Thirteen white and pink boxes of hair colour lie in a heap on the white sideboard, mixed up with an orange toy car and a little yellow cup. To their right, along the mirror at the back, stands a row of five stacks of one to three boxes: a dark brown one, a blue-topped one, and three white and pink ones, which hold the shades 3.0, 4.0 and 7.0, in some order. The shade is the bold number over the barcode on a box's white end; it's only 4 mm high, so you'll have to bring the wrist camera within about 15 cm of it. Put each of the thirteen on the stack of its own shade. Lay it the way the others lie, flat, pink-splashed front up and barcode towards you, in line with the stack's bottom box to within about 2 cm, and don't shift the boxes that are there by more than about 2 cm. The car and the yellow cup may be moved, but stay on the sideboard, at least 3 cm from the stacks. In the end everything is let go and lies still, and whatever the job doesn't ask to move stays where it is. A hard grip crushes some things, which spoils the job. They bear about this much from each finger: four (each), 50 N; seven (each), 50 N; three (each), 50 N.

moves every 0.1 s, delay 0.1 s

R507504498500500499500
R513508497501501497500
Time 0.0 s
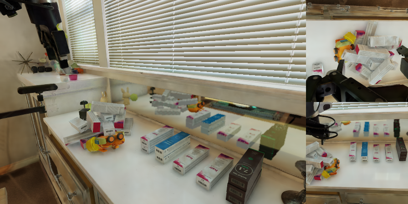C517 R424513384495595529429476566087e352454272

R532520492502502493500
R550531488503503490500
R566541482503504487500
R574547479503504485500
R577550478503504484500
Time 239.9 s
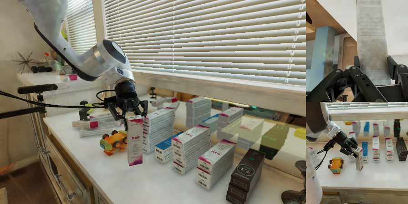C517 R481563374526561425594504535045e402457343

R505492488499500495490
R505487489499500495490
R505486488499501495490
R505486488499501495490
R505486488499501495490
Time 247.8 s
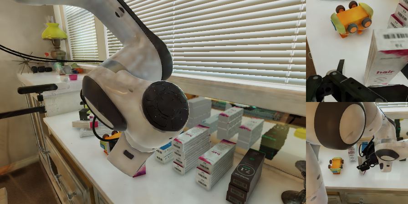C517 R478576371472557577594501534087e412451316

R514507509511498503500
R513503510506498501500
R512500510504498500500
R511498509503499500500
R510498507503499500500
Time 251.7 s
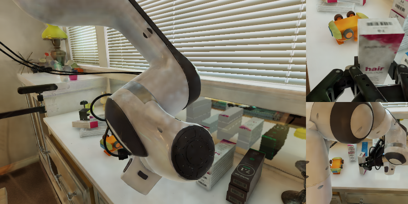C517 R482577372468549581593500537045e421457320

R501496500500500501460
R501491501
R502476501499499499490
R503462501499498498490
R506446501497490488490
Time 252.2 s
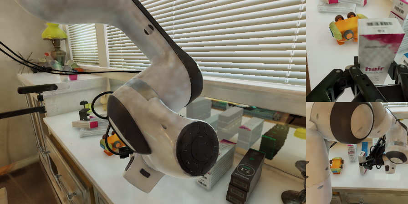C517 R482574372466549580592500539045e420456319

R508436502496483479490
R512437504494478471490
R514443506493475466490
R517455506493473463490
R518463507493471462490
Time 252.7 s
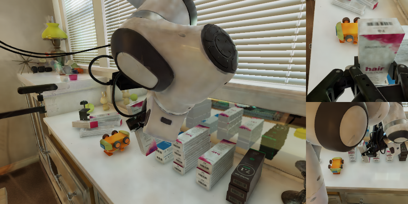C517 R487552371464566566573477564045e409449313

R521470508494471462490
R523474508494470462490
R526478509494470462490
R528480509494469463490
R531487510494469463490
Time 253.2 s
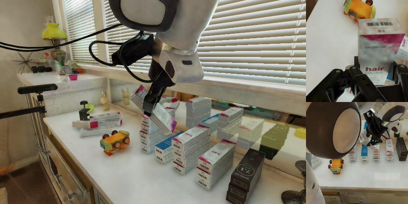C517 R495543371476584548534461586045e402447310

R533494510495469463490
R533505510495469463490
R531514510494468463490
R527524510494468463490
R524530510494467463490
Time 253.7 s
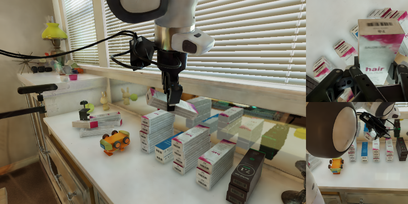C517 R510543372504594534477468592045e400446311

R524535512493468464490
R527539513493468464490
R528540516493474470490
R530541520495479475490
R525533519497487484490
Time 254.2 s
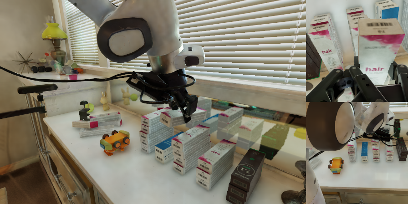C517 R520556375530590532438493578045e403448316

R522526517498492490490
R516514512500496494490
R513504509501498495490
R510499506501499496490
R507497505501499496490
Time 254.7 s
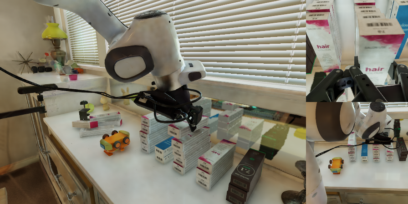C517 R524563379533589532433498574045e408451322

R505498504501499497490
R504499504501499497490
R503500503
R502501502
R501502501
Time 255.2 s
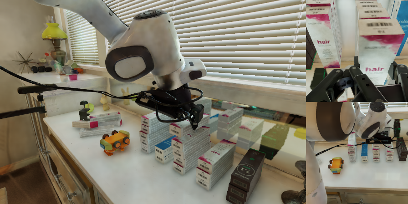C517 R525562380535588533432499573045e409451323

R501501501
hold
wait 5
R504503504
R509506508500501500490
R512511511
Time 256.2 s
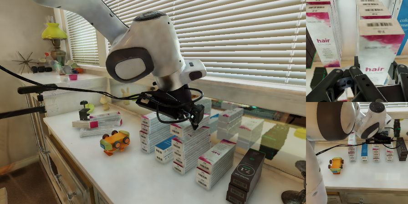C517 R526563380535587533432500573045e410452324

R514515512
R511517509
R509517505
R506512502
R504506501
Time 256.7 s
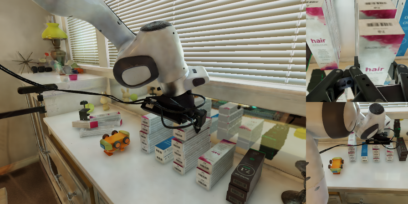C517 R529568383535588533433499574045e413454327

R503501501
R502499501
R501499500500501499517
R500499500500501499517
R500500500500500499517
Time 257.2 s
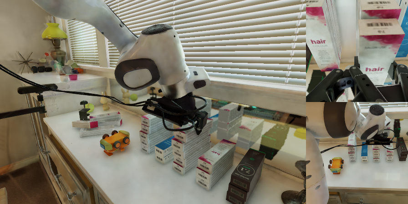C517 R530568383536587533433500574050e414455328

R499501500500500500511
R497497498
R495494496
R490482492
R485470488
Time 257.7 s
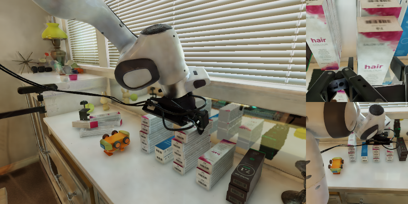C517 R530568384537587533433500574062e412454327

R467456483499497500500
R447448480499493501500
R420456486499484502500
R402467491498477503500
R392486497497469502500
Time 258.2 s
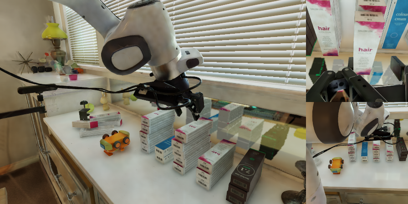C517 R519553381536586536425504566062e402448317

R391500501496464501500
R395511505495460500500
R401516508495457500500
R408518513495455499500
R414519517496454499500
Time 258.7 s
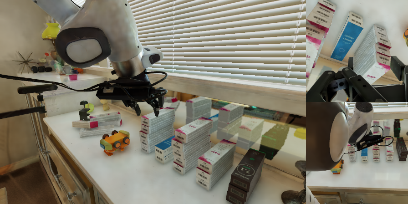C517 R486555385517589543403508522062e389444304

R422519523496454499512
R427519527496454499512
R435518532496453499510
R440519536496453499500
R449521542495453500500
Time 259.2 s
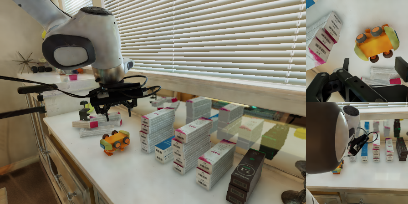C517 R463561396498591542406512469074e388444303

R457522547494453499500
R465523553494453499500
R469524557493454499500
R473525561493454499500
R477525563493454498500
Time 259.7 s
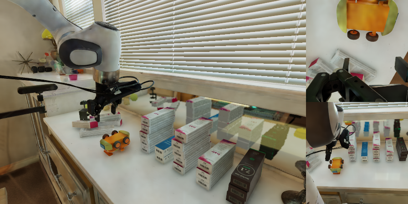C517 R446567414479593530440512421074e392446318

R482525566492454498500
R486525567491454497500
R489525571491455496500
R491525574491456496500
R493525577492460496500
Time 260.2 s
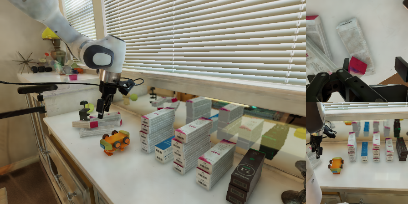C517 R436575442471595508500508400074e398459345

R494526579492462496500
R497524573493469496500
R499522567493475497500
R502518550494483497500
R505513537495489497500
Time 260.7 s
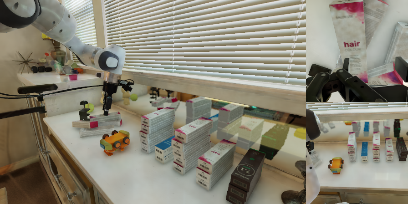C517 R430583469472596494537505407074e403479366

R508508520495494496500
R509502509496496496500
R508499502496498497500
R506497497496498497500
R506498495496499497500
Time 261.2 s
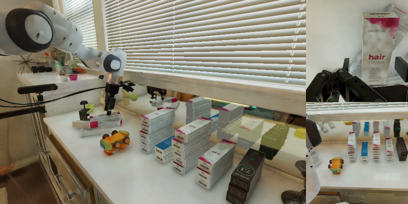C517 R431585475473596492541504409074e404490372

R506499494496499497500
R505500495496500497500
R503500496497500498500
R502501498
hold
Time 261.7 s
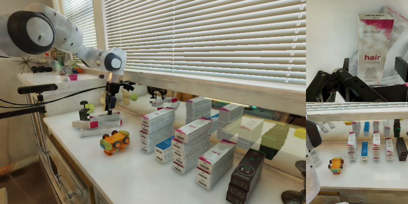C517 R432584474475596488543500410074e404491373

hold
hold
hold
hold
hold
